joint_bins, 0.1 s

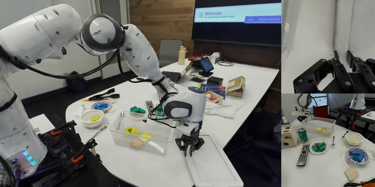R joints -16 66 -18 -86 25 147 90, 564 -357 23, -3 -2 -100, 70 -72 0, 23. Camera 13 -581 631, 64 63 -44, 69 -72 -2

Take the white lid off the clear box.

128 128 128 128 129 128 127 0
